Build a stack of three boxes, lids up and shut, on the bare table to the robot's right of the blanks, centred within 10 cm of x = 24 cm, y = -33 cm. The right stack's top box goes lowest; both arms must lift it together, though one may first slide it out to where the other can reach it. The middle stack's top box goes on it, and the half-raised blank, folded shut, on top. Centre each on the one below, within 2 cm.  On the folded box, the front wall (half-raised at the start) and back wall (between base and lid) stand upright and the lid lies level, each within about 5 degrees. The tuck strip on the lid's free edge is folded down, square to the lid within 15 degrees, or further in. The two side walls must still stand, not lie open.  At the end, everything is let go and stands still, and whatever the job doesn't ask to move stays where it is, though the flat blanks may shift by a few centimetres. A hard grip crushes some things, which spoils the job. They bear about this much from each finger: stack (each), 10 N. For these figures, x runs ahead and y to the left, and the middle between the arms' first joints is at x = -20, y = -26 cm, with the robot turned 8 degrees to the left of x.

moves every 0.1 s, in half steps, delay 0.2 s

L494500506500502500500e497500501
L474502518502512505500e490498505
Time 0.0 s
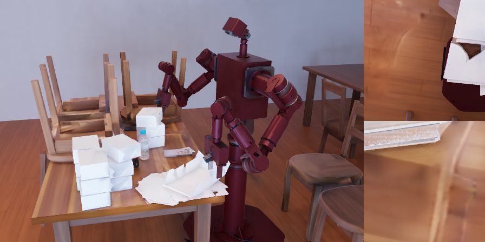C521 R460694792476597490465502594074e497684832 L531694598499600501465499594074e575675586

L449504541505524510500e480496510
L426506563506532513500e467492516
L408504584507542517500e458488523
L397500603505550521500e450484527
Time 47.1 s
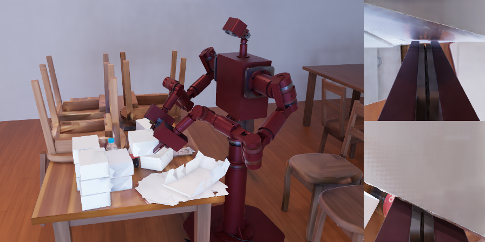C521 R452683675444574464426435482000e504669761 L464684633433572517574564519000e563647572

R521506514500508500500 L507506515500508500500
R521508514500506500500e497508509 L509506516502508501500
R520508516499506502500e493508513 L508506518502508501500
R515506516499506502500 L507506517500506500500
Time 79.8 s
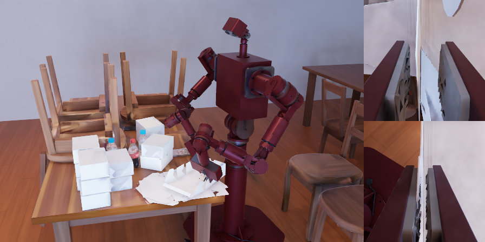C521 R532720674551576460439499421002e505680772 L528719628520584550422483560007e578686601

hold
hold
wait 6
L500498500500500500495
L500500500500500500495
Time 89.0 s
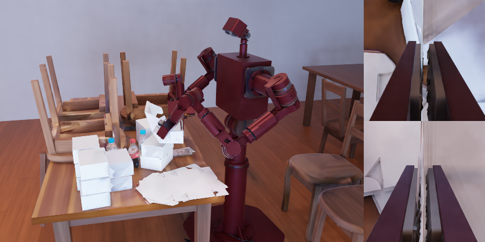C521 R496679691503577436400502498002e496679783 L470677660463577552553471580002e549667606

R485502505500508500499 L476500513501510504499
R485502505500510500499 L476502515501510504499
R485502505500510500499 L476502515501510503499
R492500504 L487500508
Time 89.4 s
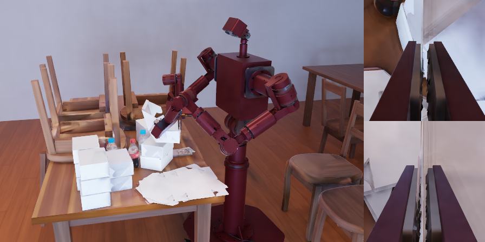C521 R492680692498577436400502505002e496679784 L465677663465575556561473574002e546665607

R493500502500504500499 L487500508499506502499
R486502503500508500499e509506499 L479502512501510504499
R483502505500510500499e509506499 L476500513501510504499
R492502504501506498499 L487500508
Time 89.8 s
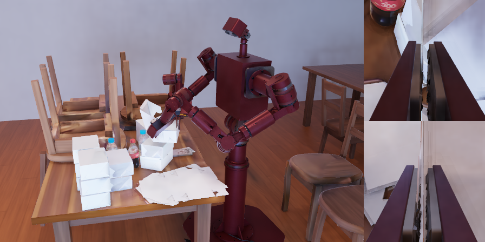C521 R490680693495577436401502510002e496680784 L461677666467574559566473570002e543662609

R492502504501506498499 L487500508501506503499
R488502504500508500499 L479502512501510503499
R483502505500510500499 L476502513501510503499
R490502503 L487498508
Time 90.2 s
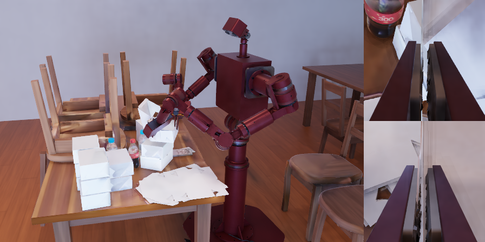C521 R487680694492577436401502516002e497680784 L457678668470573561570474566002e541660611

R492500504500506500499 L487500508501504503499
R488500504500508500499 L481502512501508504499
R486502503500508500499 L478500513501510503499
R490502503 L486500510500506500499e488476498
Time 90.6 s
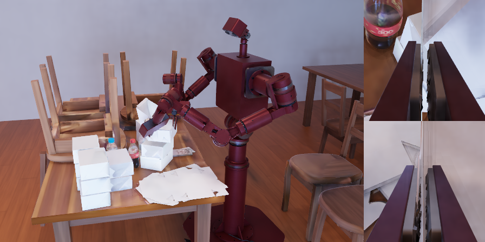C521 R485680694488577437402502521002e497681784 L454678670472572563575475562002e538656613

R490502503500504500499 L487498508499504502499e491478497
R490502503500506500499 L485500507501506503499
R490502503500506500499 L486502510501508503499
R490502503500506500499 L486502510501506503499
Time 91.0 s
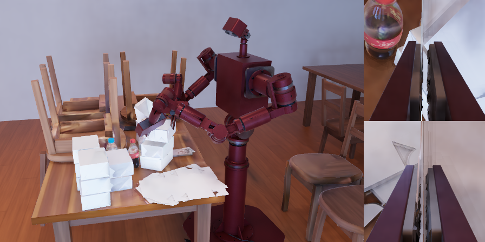C521 R482681695486577438403502525002e497681785 L450678672474572565578476558002e535652614

R492502504 L487502506501504503499
R495504502500504500499 L492504506499504502499
R496506501 L492506506500504500499
R496508501 L492506506e494484498
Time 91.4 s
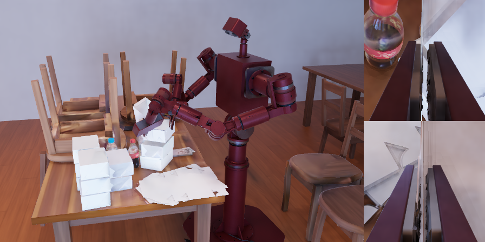C521 R481681696483577438404503529002e497681786 L448679674476571566580477555002e533649616

R496506501500502500499 L494504504501502503499e496486494
R496506501 L495504502
R496506501500502500499 L495506502500502500499
R497504501 L495504502
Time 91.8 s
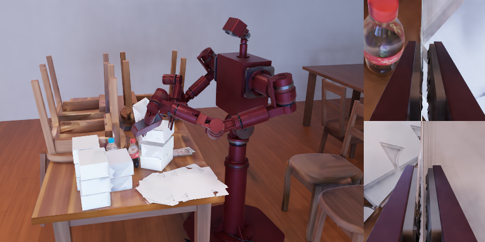C521 R480682696482577438405502530002e497682786 L447680675476570567582478553002e532647616

L497502501
R500504500 L497502501
R500506500 L498504499
R500504500 L500506500
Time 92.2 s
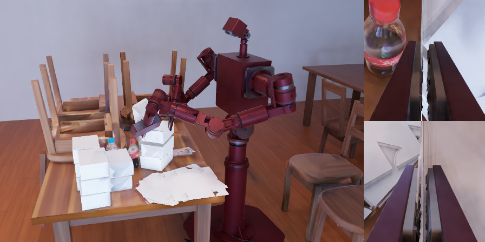C521 R479683696482577438405502531002e498682787 L446681675477570567582477552002e532646617

R500504500 L500504500
R500506500 L500504500e499490491
R500504500 Le500490489
R500502500 L498504499
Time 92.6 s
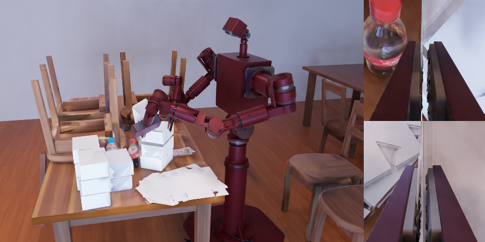C521 R479684696482577438405502531002e498683787 L446682675477571567582477552002e532646617

R500504500 L498504499
R500506500 L500504500
R500504500 L500504500500502500499
R500504500 L500504500
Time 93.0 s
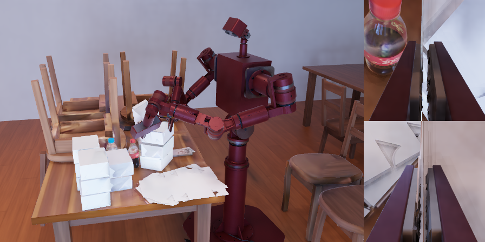C521 R479685696481577438405502531002e499683788 L446683675477570567582477552002e532645616

R500504500 L500504500
R500504500 L500504500
hold
hold
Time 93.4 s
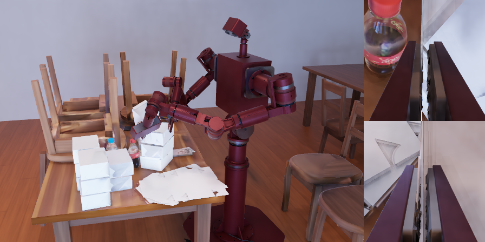C521 R479686696482577438405502531002e499683788 L446684675477570567583477552002e532645616

Le501494492
Le501494492
hold
hold
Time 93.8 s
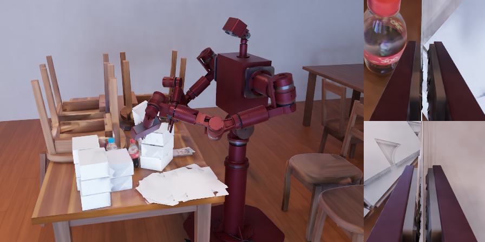C521 R479686696482577438405503532002e499684788 L446684676477571567582477552002e532645616

hold
hold
L500504500
L500506500
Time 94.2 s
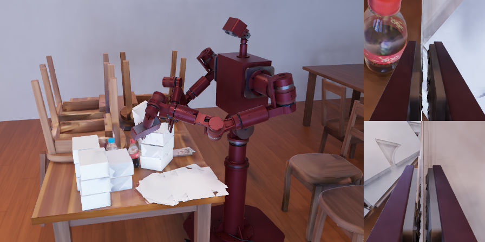C521 R479686696482577438405503532002e499684788 L446684675477571567582477552002e532645616

L500506500
L498504499
R500500500500502500514
R500500500500502500508
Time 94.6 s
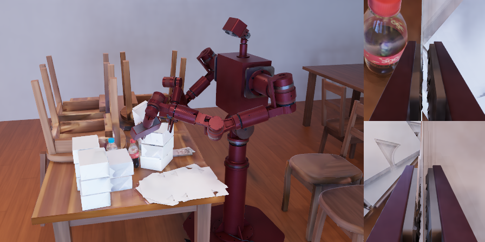C521 R479686696481577438405502531002e499684788 L446685675477570567583477552002e532645616

hold
hold
hold
hold
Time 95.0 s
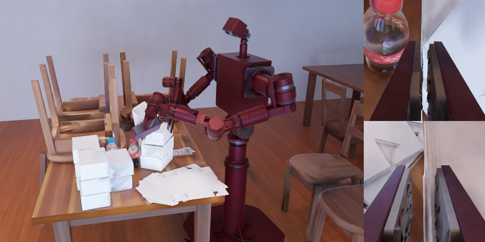C521 R479686696481577438405503532009e499684788 L446685675477570567583477552002e532645616

hold
R500500500500500500508
R500502500500500500508
hold
hold
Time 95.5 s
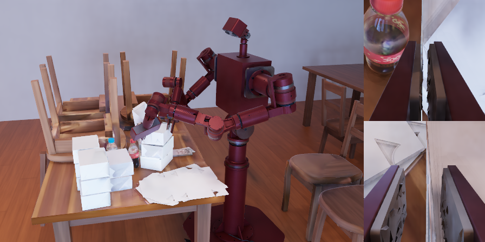C521 R479686696482577439405503532016e499684788 L446685675477571567583477552002e532645616

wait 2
R502490507
R503482514
R503482514
R504480512 L503502499502500505499
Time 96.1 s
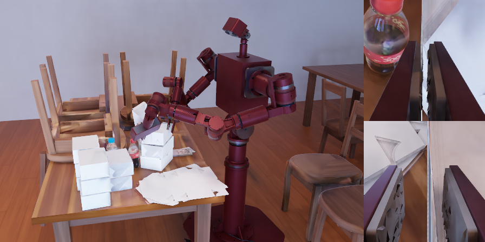C521 R480685698482577439405503532016e499683788 L446685675477571567583478552002e532645615

R503478514 L504502499503500510499
R503476514 L505504498503500510499
R504482508 L504502499502500507499e513512477
R501482503504500512500 L505504498503500510499e518516474
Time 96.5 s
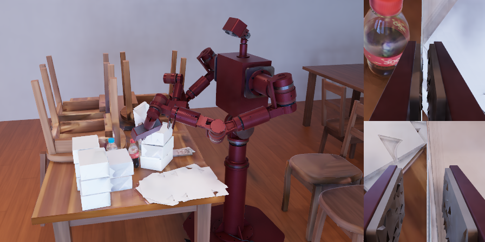C521 R481681701482577439405503532016e497682787 L446685675474568568583481552002e535649613

R497476501506500524500 L505504498504500512499
R498478499507500522500 L505506498503500510499
R498480499506500519495 L503504497503500510499
R498480499506500519495 L503504497503500510499
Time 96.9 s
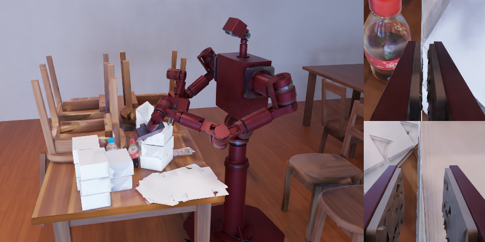C521 R480677702474577442406492532016e494679786 L447686675469565570585485551002e538653609

R500482500506500519500 L503506497503500510499
R500482500505500517500e506494479 L503504499504500508499
R498484499504500512487e510496478 L503504499502500507499
R500488500504500512488 L503502499502500507499
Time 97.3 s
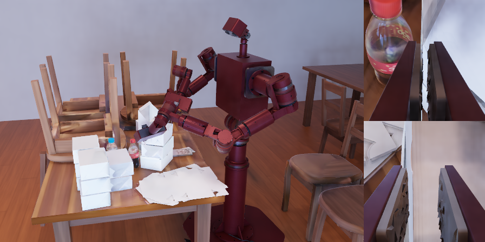C521 R480673702463575445408477531012e492676782 L448687675465561571585490551002e541657607

R500488500504500512500 L503502499502500505499
R500488500504500512500 L503504499502500505499
R500490500503500510500 L503504499502500505499
R498490499504500508500e513502488 L503502499501500504499
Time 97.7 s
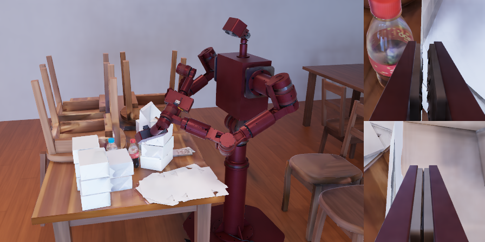C521 R480670702456573448410468531000e492674779 L448687675462558572586493551002e544660606

R500492500502500507500e517506487
R503494499500500506500 L501502498501500503499
R500494500502500505500 L501502498502500505499
R498494499502500505500
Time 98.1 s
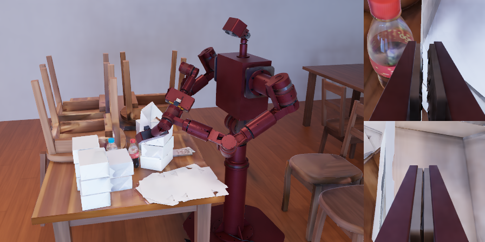C521 R480668702451571449413461530000e493673776 L448688674460556573586495551002e545662605

R500494500502500507500 L502502501
R500494500502500505500e512504491 L502502501501500504499
R500496500502498505500e514506490
R500496500
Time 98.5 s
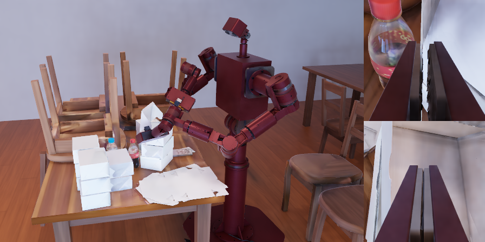C521 R479666702448569450415457529000e493673775 L449688674459555573586496551002e546663605

R500496500501500504500 L503502499501500504499
R500494500502500505500
R500494500502500505500 L500502500501500503499
R500496500e511504493 L500502500502500505499
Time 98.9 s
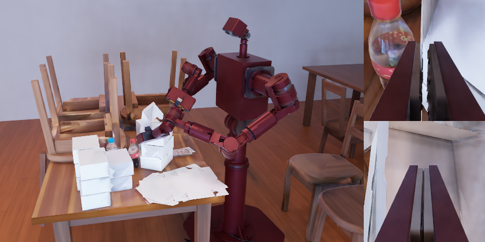C521 R480666702447568450416455529000e495673774 L449688674458554573586498551002e547664604

R500496500501500504500e513506494
R500496500502500505500 L503502499
R500496500502500505500 L503500499501500503499
hold
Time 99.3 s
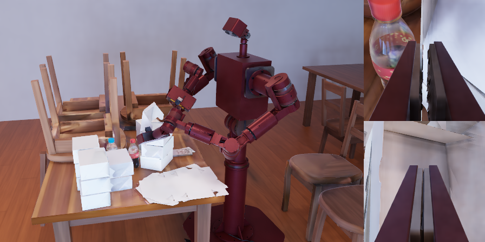C521 R480665702444567451417451528000e495673773 L449688674457552574586499551002e548665604

hold
hold
hold
hold
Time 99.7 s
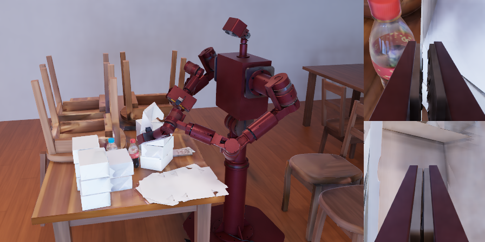C521 R479665702443567452418450528000e495672772 L449688674457552574586499551002e548665604

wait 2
R485486499e498494495
R453452496e492476482
R424420494500498500500e485458471
R416410497500494500500e484450469
R427420502498492499500e487454472
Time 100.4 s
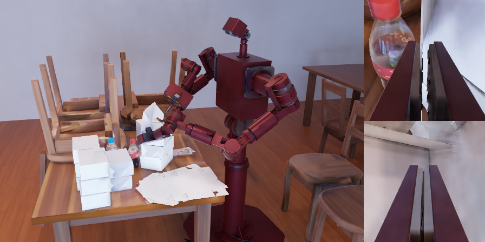C521 R473657701443566452418449527000e494669770 L449688674457552574586499551002e549666604

R455448501e492468482
R483480500e496486492
R497496501
hold
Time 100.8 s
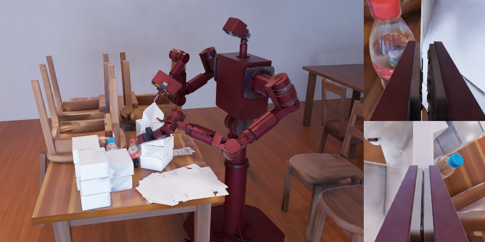C521 R460644701445566449417449524000e492661765 L449688674457552574586499551002e549666604

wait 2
R489502502
R476506506
R476508508
R483504507
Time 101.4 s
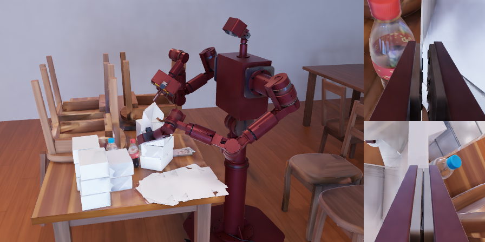C521 R459643701445566449417449524000e491661765 L449688674457552574586499551002e549666604

R483506505
R477510505
R474510508
R483506507
